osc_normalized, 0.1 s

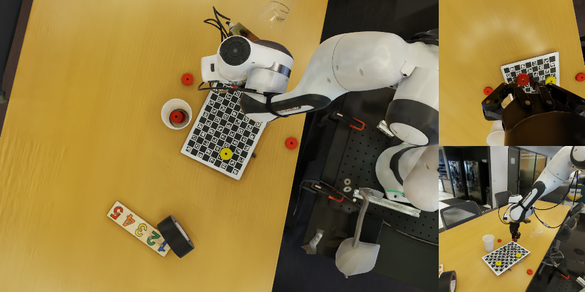R 546 -73 81, -3 -3 -100, -93 35 2, 36. Camera 488 219 1473, 3 -7 -100, -94 -35 0

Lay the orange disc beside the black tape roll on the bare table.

[-0.004, -0.079, 0.000, 0.000, 0.000, 0.000, 0.41]
